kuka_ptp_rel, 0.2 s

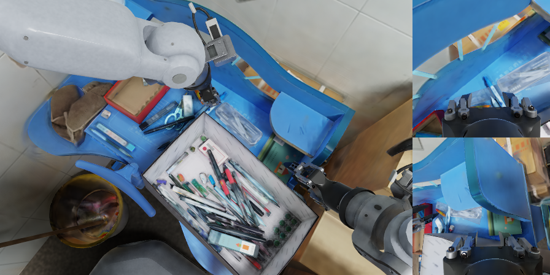R joints -159 -35 106 96 153 -29 22, 513 -107 130, 24 55 -80, -12 -80 -59, 40. L joints -34 -56 94 -85 -108 41 -22, 601 152 85, 35 -5 -93, -59 -79 -18, 57. Camera 289 -29 780, 27 17 -95, 56 -83 1

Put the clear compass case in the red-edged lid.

L: PTP_REL {A1 -2.52, A2 -2.63, A3 4.20, A4 3.50, A5 7.57, A6 0.14, A7 14.38}
L: GRIP(57.5)
